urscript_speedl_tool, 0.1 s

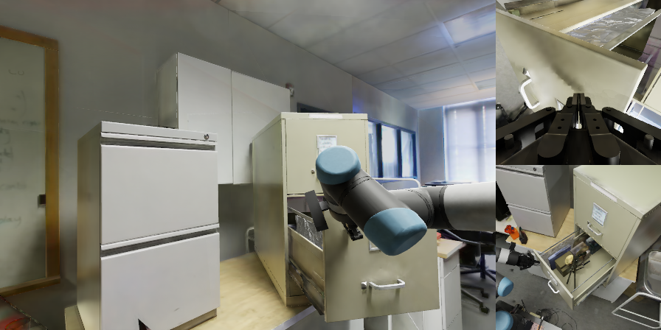R 267 153 642, 38 57 73, -10 -76 64, 1. Camera 539, 0 -3 100, 100 2 0

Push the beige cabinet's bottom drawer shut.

speedl(in_tool([0.011, 0.024, 0.025, 0.00, 0.00, 0.00]), a=5)
rq_move(254)
